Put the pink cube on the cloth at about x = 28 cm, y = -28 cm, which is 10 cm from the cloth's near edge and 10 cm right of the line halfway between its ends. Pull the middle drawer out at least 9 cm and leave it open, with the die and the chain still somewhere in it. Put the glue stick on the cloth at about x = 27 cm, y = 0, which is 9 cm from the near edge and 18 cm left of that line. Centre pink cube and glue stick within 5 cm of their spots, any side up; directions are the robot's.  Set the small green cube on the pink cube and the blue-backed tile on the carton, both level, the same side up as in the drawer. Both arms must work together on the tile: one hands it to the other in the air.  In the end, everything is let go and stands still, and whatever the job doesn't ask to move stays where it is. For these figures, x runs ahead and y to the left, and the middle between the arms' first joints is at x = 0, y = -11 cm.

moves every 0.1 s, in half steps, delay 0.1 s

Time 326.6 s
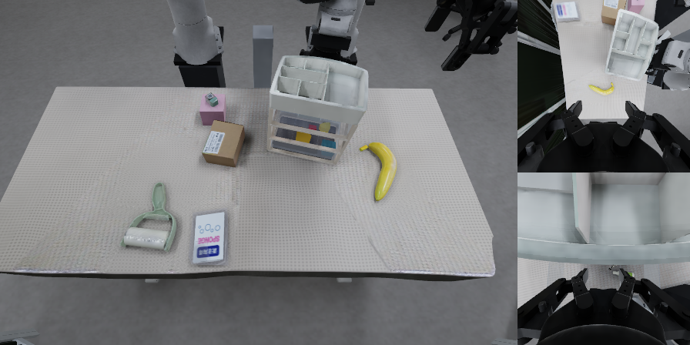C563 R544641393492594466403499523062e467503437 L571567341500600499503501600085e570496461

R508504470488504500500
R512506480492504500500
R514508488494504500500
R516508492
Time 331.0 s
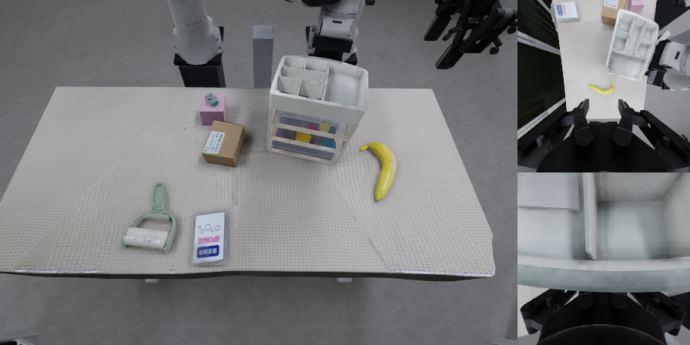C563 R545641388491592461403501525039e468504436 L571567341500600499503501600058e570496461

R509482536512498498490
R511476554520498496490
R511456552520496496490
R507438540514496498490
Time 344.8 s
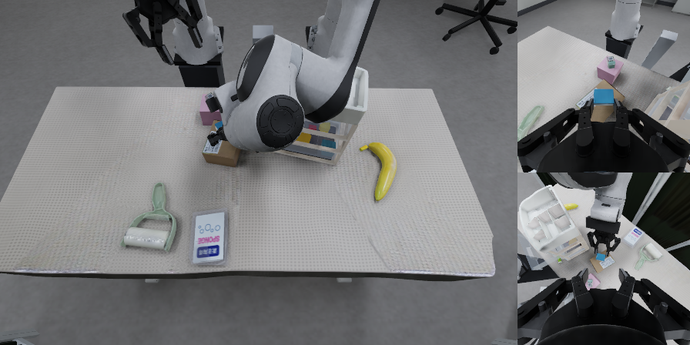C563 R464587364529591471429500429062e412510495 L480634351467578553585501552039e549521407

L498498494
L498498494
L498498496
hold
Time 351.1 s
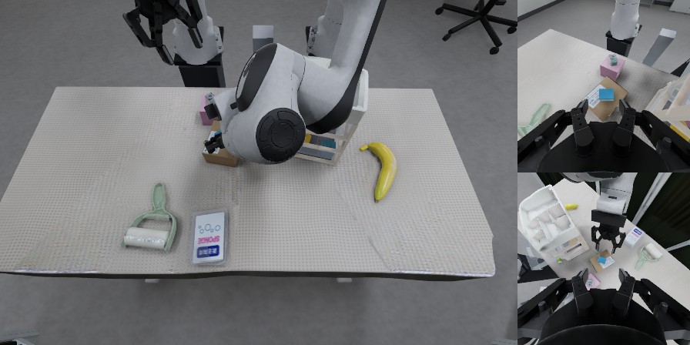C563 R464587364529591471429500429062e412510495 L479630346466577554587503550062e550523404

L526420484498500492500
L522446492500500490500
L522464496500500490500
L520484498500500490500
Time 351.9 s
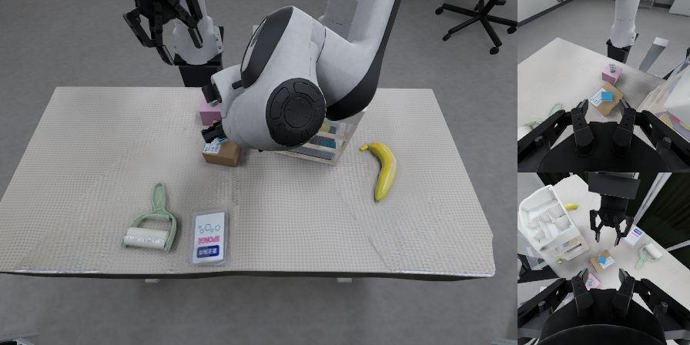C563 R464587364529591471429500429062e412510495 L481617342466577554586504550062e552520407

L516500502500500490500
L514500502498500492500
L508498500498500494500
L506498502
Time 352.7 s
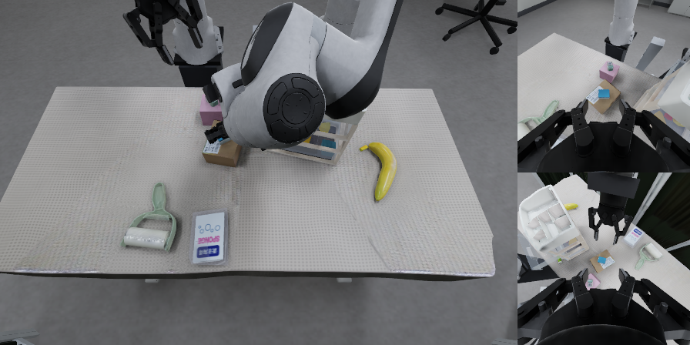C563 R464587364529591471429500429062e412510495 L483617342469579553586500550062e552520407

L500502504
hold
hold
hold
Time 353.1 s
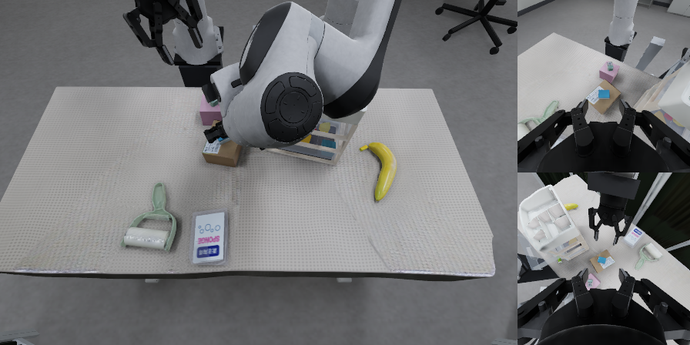C563 R464587364529591471429500429062e412510495 L483617342469579553587500550062e551520407

hold
hold
hold
hold
hold
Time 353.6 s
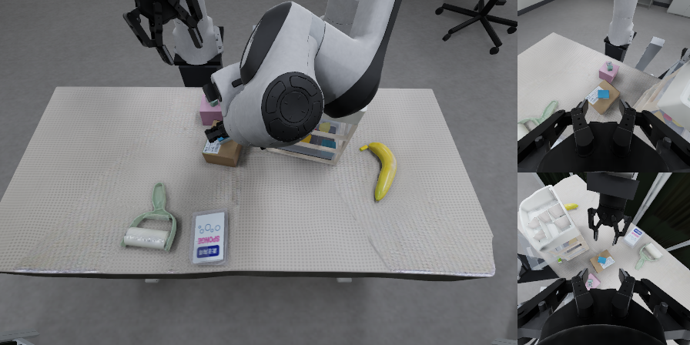C563 R464587364529591471429500429062e412510495 L483617343470579553587499550062e551520407

hold
hold
hold
hold
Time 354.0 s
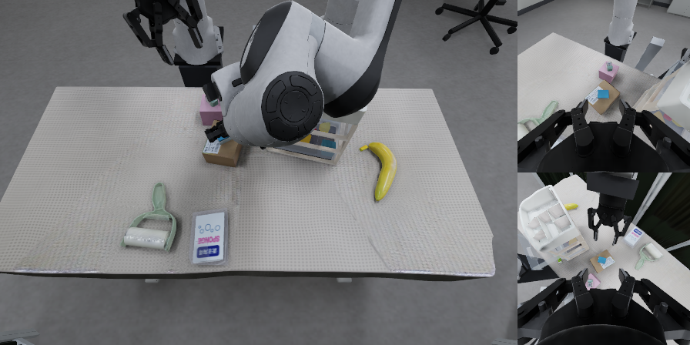C563 R464587364529591471429500429062e412510495 L483617343470579553587499550062e552520408

hold
hold
hold
hold
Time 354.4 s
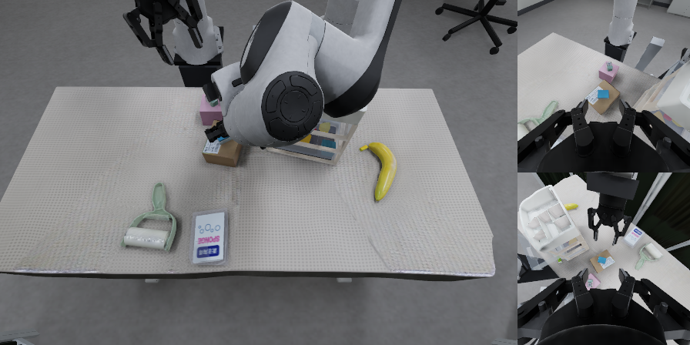C563 R464587364529591471429500429062e412510495 L483617343470579553587499550062e552520408

hold
hold
hold
hold
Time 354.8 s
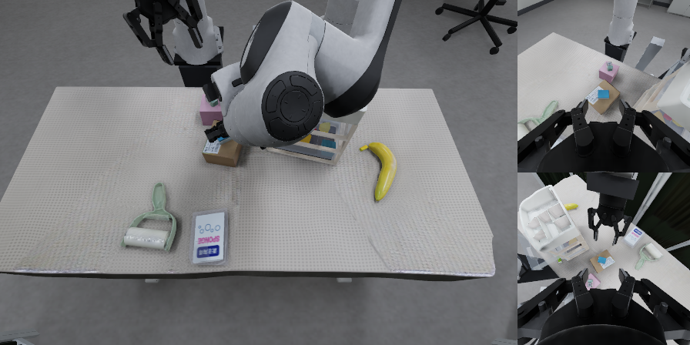C563 R464587364529591471429500429062e412510495 L483617343470579553587500550062e552520408

done
